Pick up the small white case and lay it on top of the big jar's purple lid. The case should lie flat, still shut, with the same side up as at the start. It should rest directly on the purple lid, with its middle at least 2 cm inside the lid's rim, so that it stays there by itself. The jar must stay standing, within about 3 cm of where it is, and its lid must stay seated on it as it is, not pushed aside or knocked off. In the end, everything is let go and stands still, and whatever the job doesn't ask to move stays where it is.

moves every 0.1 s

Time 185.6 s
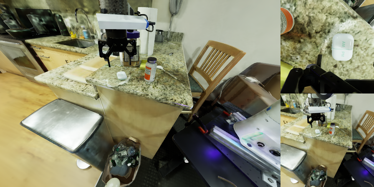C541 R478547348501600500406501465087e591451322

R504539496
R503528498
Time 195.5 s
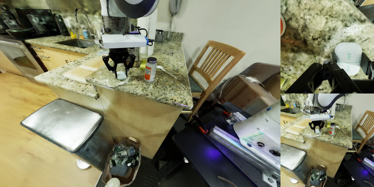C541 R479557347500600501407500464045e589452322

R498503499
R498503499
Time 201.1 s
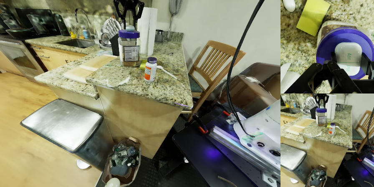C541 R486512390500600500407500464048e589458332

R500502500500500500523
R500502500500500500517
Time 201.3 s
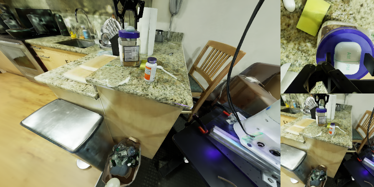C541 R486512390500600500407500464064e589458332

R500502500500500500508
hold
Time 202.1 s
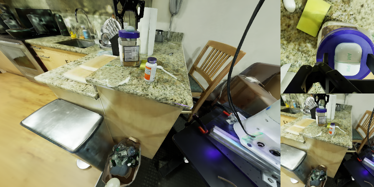C541 R486513390500600500407500464068e589458332

R499489500500500501519
R499479500500500501519
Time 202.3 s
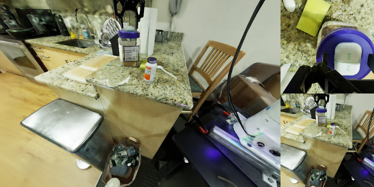C541 R486512390500600501407500464076e589458332

R511464493500500500516
R524452485499500500507
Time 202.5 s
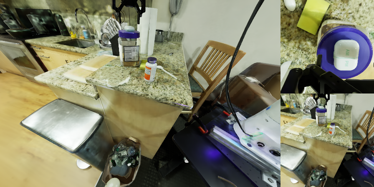C541 R486508390499600502407499464088e590457332

R533452479
R538456475
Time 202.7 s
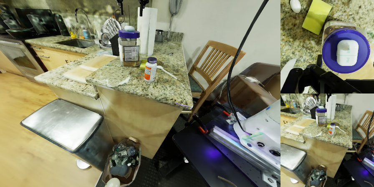C541 R490500388498600503407499464087e593453329

R531473479497499498500
R522489484497499498500
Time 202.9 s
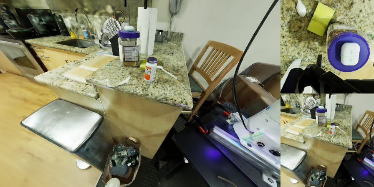C541 R494495386498600504406500465087e596449327

R513500488496499498500
R508505491496499499500
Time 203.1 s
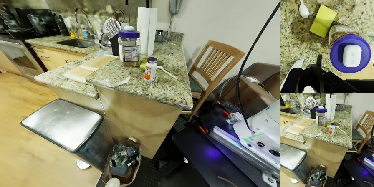C541 R495494385499600504407501464087e598448326

R505505493496499499500
R504502495496499500500
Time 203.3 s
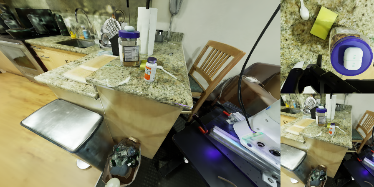C541 R496496385500600502406501465087e598448326

R503499496497499500500
R502497497
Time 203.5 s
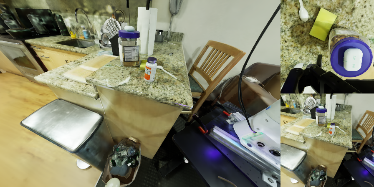C541 R496496384499600501406500465087e598448326

R502497497
R501498498
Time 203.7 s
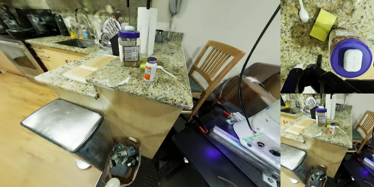C541 R496495384500600500406500465087e598448326

hold
hold
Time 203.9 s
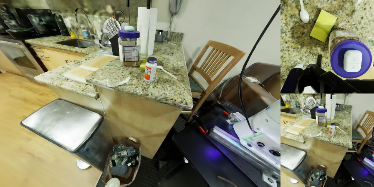C541 R497495383500600500407500464087e598448326

hold
hold
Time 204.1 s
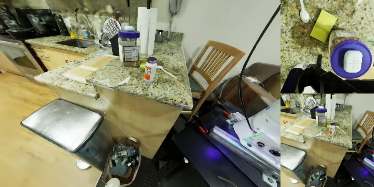C541 R497495383500600500407500464087e598448326

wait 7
R499501501
R499501501
hold
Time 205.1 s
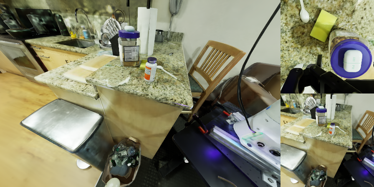C541 R497495384500600500407500464087e598448326

hold
hold
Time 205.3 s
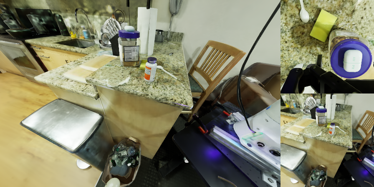C541 R496495384500600500407500464087e598448326

hold
hold
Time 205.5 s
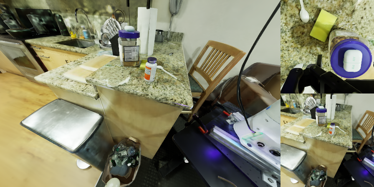C541 R496495384500600500407500464087e598448326

hold
hold
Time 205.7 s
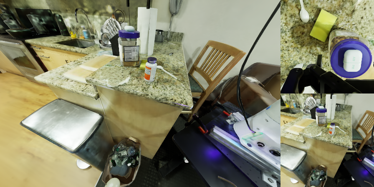C541 R496495384500600500407500464087e598448326

hold
hold
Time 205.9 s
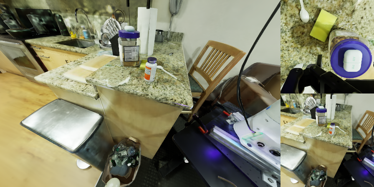C541 R496495384500600500407500464087e598448326

hold
hold
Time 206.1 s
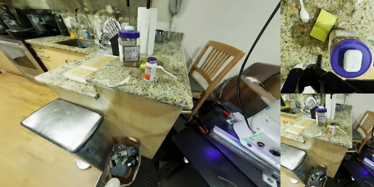C541 R496495384500600500407500464087e598448326

hold
hold
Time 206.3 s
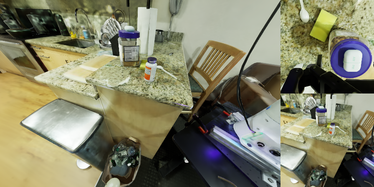C541 R496495384500600500407500464087e598448326

done
